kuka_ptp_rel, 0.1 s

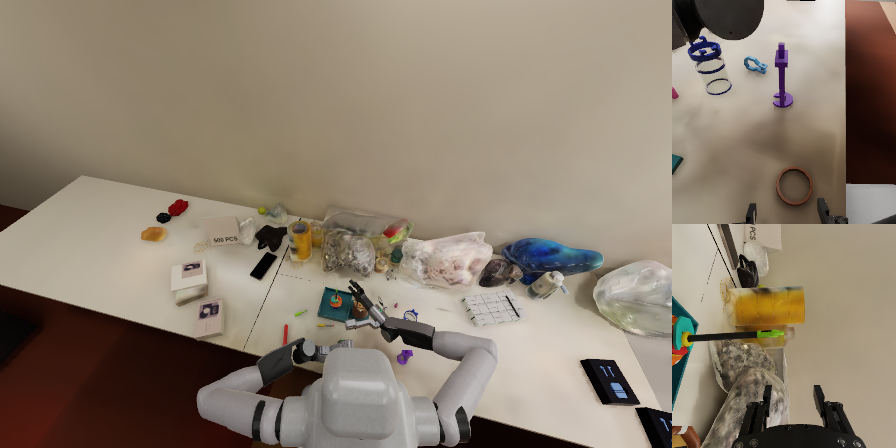R joints 64 49 -107 -104 -10 24 -32, 504 -19 201, 80 59 -4, 8 -5 100, 45. L joints -18 52 65 -118 -20 23 -28, 234 -26 51, 5 -77 -64, -100 -6 0, 68. Camera -42 72 1269, 65 -1 -76, 0 -100 2

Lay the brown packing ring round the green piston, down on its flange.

R: GRIP(44.0)
L: PTP_REL {A1 0.25, A2 -0.19, A3 0.26, A4 0.07, A5 0.30, A6 -0.07, A7 0.31}
L: GRIP(69.1)
